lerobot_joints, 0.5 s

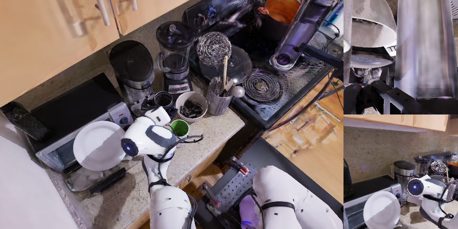R joints -88 -66 101 -132 7 154 83, 587 -24 158, 36 -78 -51, 91 42 -1, 88. Camera 202 303 1006, 33 -32 -89, -70 -72 0
{"j1.pos": -88.4, "j2.pos": -65.7, "j3.pos": 101.2, "j4.pos": -132.5, "j5.pos": 7.2, "j6.pos": 153.9, "j7.pos": 82.6, "grip.pos": 100}

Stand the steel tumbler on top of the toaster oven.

{"j1.pos": -88.8, "j2.pos": -66.6, "j3.pos": 101.8, "j4.pos": -132.7, "j5.pos": 7.6, "j6.pos": 156.0, "j7.pos": 82.8, "grip.pos": 100}
